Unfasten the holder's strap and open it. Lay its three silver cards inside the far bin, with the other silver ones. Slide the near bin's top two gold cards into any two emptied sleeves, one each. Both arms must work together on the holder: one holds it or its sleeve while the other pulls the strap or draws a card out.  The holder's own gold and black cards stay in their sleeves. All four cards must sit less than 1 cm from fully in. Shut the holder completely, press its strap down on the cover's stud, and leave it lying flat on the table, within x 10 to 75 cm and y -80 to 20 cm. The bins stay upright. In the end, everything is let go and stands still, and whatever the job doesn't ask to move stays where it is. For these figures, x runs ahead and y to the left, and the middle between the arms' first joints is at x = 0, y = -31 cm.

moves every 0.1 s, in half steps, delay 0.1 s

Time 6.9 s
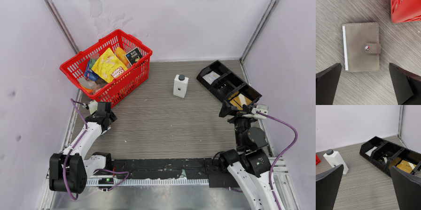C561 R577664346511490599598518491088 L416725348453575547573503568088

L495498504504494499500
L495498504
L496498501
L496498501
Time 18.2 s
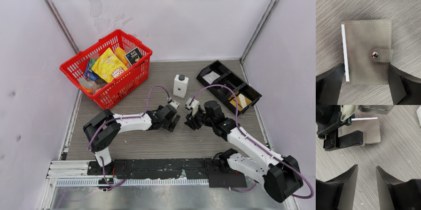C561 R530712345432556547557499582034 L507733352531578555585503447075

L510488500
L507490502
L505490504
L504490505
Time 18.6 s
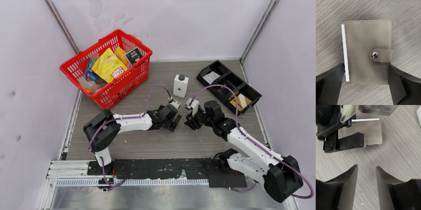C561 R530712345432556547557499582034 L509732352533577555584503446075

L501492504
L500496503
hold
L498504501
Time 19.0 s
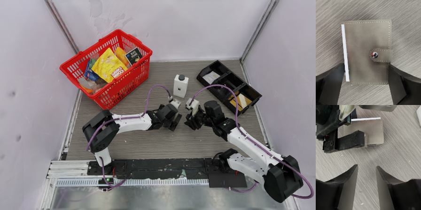C561 R530712345432556547557499582034 L510730353534576556584502446075

L497504500
L497504500
L497504500
L497504500
L497504500
L497504500
L497504500
L497504500
L497504500
L497504500
L497504500
L497504500
L509508495
L518514491502502499490
L518514494
L522518493500504497490
L519524495
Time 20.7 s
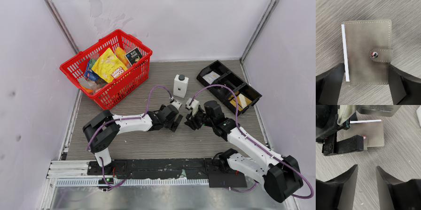C561 R530712345432556548557499582034 L511730352536575556584501445075

L515526496
L511528494
L508528497
L506526498
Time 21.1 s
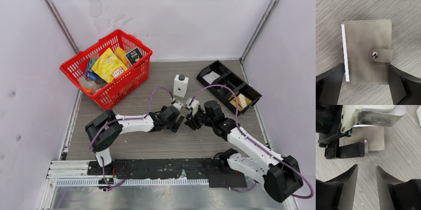C561 R530712345432556548557499582034 L513732351537574556583501444075

L503530498
L499536496
L496534495
L495532494
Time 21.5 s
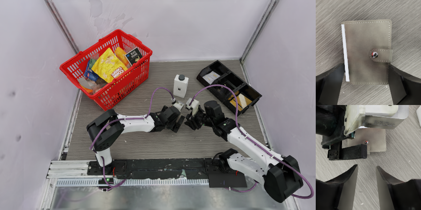C561 R530712345432556548557499582034 L514733352538573557583500444075

L491530492
L491530492
L490530490496500505490
L490530490496500505490
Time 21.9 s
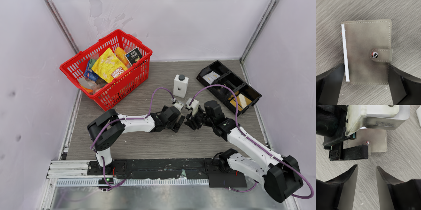C561 R530712345432556548557499582034 L515733352538573557583500444075

L490528490496500505490
L495518494
L496512495
L496512495
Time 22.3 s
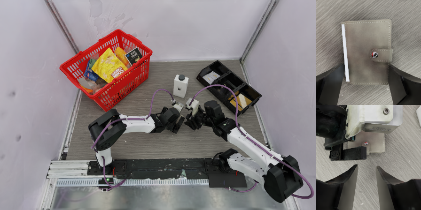C561 R530712345432556548557499582034 L514735352537573557583501444075

L496512495
L496510495
L496510495
L495510494
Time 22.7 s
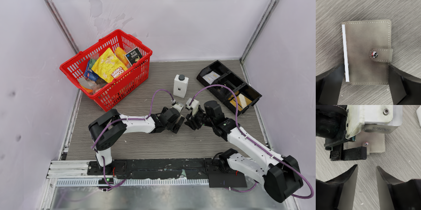C561 R530712345432556548557499582034 L514735352537573557583501444075

L495508494
L495508494
L495508494
L495506494495500504514
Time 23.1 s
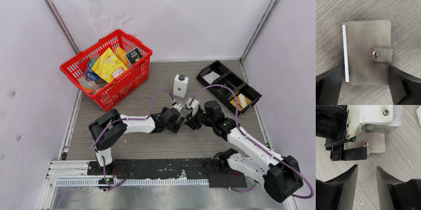C561 R530712345432556548557499582034 L514736352537573557583501444075

L495504494
L495502494497500502511
L496490498
L494488495511500494500
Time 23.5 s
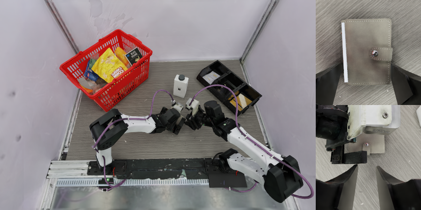C561 R530712345432556548557499582034 L514737351537574556584500445087

L492488493523500487500
R485512509506500511500 L490484490534500482500
R471526518513500523500 L489484489540500479500
R455536527518498534500 L490482490541498478500
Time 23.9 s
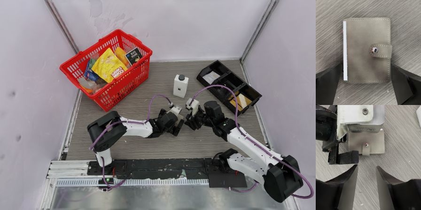C561 R530714345432555548557499582034 L514737350542565564584500446087

R444524533523498540500 L491482495540498479500
R444488536525496539500 L493482498529498485500
R442466540532496541500 L494482499527498486500
R445456537532496541500 L497482502526498488500
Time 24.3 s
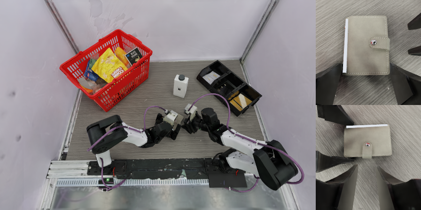C561 R526725348427546551558503581034 L512736348548548574584499446087

R450468531529494538500 L497482502527498489500
R457472523523494533500 L498482504524498492500
R462464522522494528500 L499482506518498494488
R466460518521496524500 L501484507513498497488
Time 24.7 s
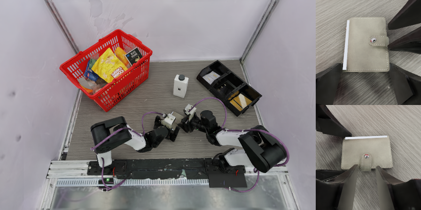C561 R522728350424537553558503581034 L512736348550539577584500446085

R471466515519494521500 L502484506509498498491
R475478510513496517500 L504484505507500499500
R479486509511496514500 L504484505
R482484506510496513500 L504484505
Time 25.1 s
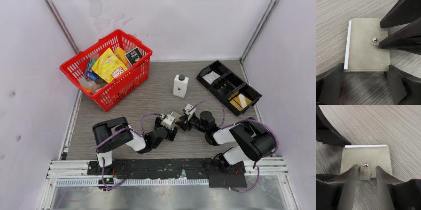C561 R520728352421530554557503582034 L512736348550536579585500447075

R484478505509496511500 L504484505506500501486
R487476503507496509500 L504484505504500499486
R488478501506496508500 L504486505504498499487
R489482499505496506500 L502486506
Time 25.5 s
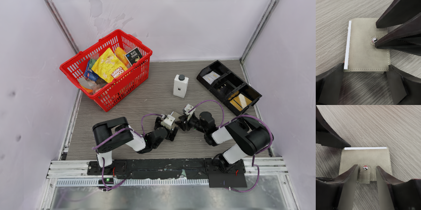C561 R519728353421527555557502582034 L512736348550536579584501446075

R489484499505496506500 L504486505
R490486497503496508500 L502488506
R494490499 L502488506
R497496500 L504488505
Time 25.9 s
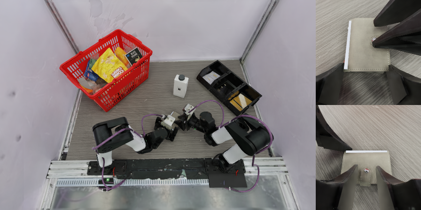C561 R518725353419523554556502583034 L511736348550536579584502446075

L504488505
L504488505
R503504500 L506488505
R503504500 L508490504
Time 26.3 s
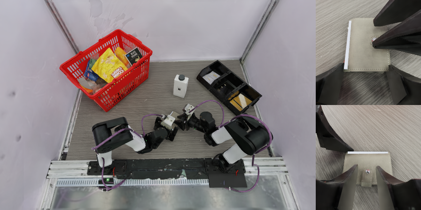C561 R517725353418522553555502583034 L511736348549536579585503447075

L510490503
L508492501
L507492502
L504494502
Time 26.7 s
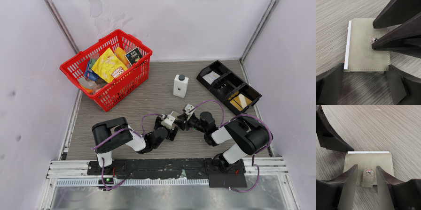C561 R517725353418522553555502583034 L511735348549536580585503447075

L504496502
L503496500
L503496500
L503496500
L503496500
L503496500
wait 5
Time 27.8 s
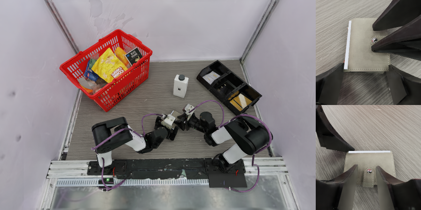C561 R517725353418522553555502583034 L512734348549534580585502447075

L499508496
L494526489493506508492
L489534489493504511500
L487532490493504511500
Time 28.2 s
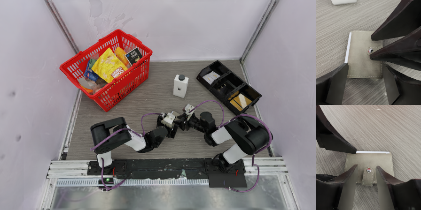C561 R517725353418522553555502583034 L514731349551530581585499447062

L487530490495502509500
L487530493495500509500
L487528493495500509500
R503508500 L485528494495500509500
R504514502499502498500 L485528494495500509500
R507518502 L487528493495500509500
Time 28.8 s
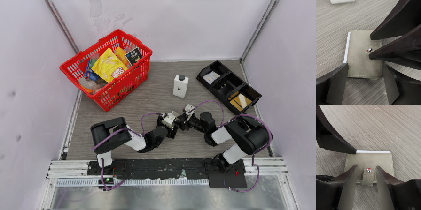C561 R518727352419525553555504583034 L514731349551530580585499447062

R505506506 L487526493495500509500
R501500507508502504500 L487526493495500509500
R502498509508502504500 L487526493496500511500
R502502509507502502500 L487526493495500509500
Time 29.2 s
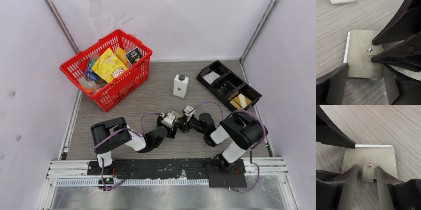C561 R518730352419525553555504583034 L514731349551530580585499447062

R502502506 L488526494495500509500
R504502505 L486526495495500509500
R505502504503502500475 L486526495496500511500
R504502502502502499475 L487526493496500511500
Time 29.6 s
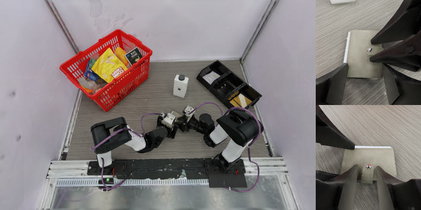C561 R518730353419523554556503583027 L514731349551530581585499447062

R504500502500500500482 L487526493496500511500
R504502502500500500490 L487528493496500511500
R504502502500500500490 L486526495496500511500
R504502502500500500490 L486526495496500511500
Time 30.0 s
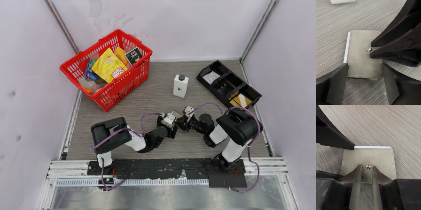C561 R518730353419523554556503583020 L514731349551530581585499447062

L486526495496500511500
L486528495494500512500
L486526495494500512500
L485526494494500512500
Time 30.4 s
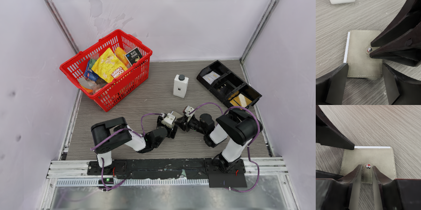C561 R518730353418522553555503583020 L514731349551530581585498447062

L487526493496500511500
L488526494496500511500
L488526494496500511500
L486526495494500512500
L487518493494500512500
L485508491494500512500
L487496490496500511500
L487488490496500511500
L488488491496500508512
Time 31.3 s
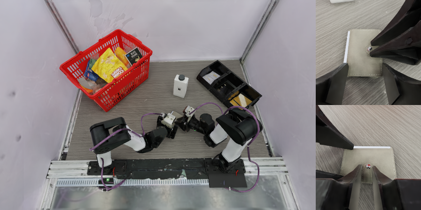C561 R518730353418522553555503583020 L513731348551532580584499446062

L491490495498498507512
L494490499500498503510
L495488504
L495488504
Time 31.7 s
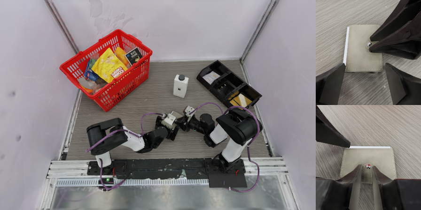C561 R518730353418522553555503583020 L513731347551535579584500445074

L495488504
L495488504
L498488504503496500513
L501486504503498498513
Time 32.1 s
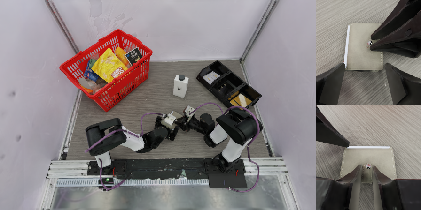C561 R518730353418522553555503583020 L512731346551536578584501445076

L503486508505498496510
L503486510504496495500
L506482511505498494500
L505482509505498494500
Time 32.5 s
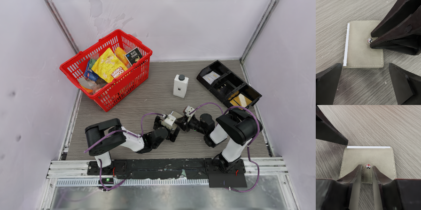C561 R518730353418522553555503583020 L512732346550537578584503445087

L506484508504498495500
L508484507502500493500
L509484505502500493500
L509484505502500493500
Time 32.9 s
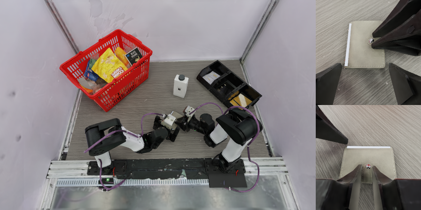C561 R518730353418522553555503583020 L511732346549537579584503446087

L511484504502502493500
L510486503502502493500
L510486503504502495500
L508490501
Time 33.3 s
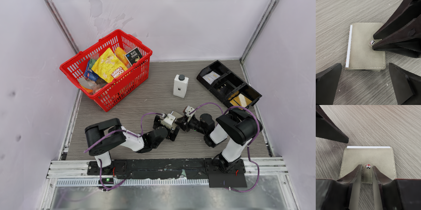C561 R518730353418522553555503583020 L512731347549535579585502447087

L507494499
L504498499
L503500498
L503500498
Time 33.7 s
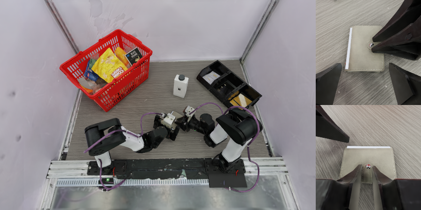C561 R518730353418522553555503583020 L512730347550534580585501447087

L503500498
L503500498
hold
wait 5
L502512503
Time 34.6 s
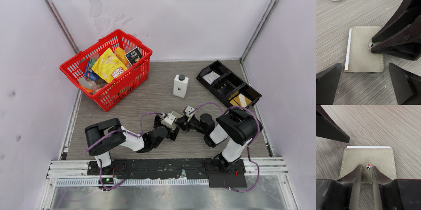C561 R518730353418522553555503583020 L512730347550534579584501446087

L506520508498502501500
L506524511
L504534512
L499538511
L496536511
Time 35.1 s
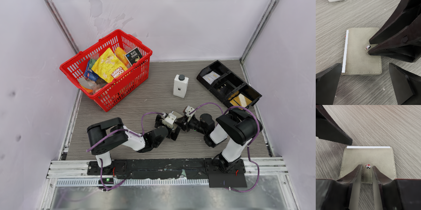C561 R518730353418522553555503583020 L514731348552534579583501445087

L496532508
L495538506
L492540503
L491540502496500505500
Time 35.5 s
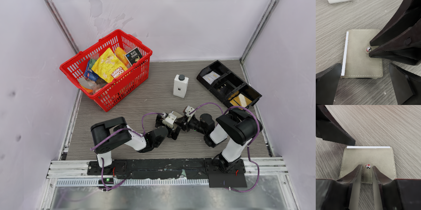C561 R518730353418522553555503583020 L515731349552531580584501445087

L490540500494500505500
L489540499492502506500
L488540497491502507500
L486540495492502509500
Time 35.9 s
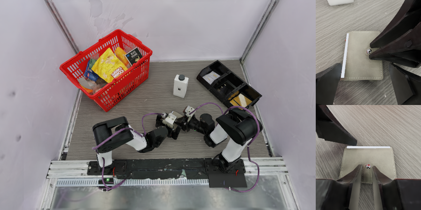C561 R518730353418522553555503583020 L515731350552530580584500445087

L488540494492500509500
L488538491492500509500
L487538490492500509500
L487538490492500509500
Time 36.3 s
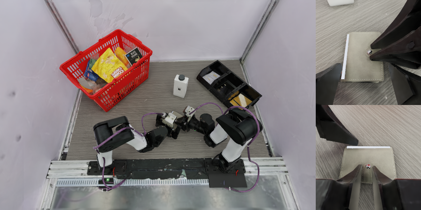C561 R518730353418522553555503583020 L515731350552529580584500445087

L487538490490500510500
L484524489490500510500
L481512489490500510500
L481500489490500510500
L479490489492500509500
L481490492493500508500
L486490495
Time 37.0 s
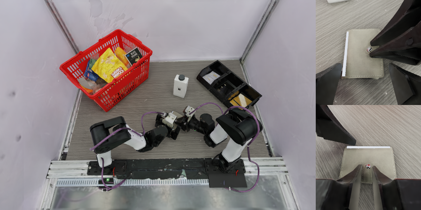C561 R518730353418522553555503583020 L514731349553533578583501444087

L487496500
L488496501
L490492503
L490490503
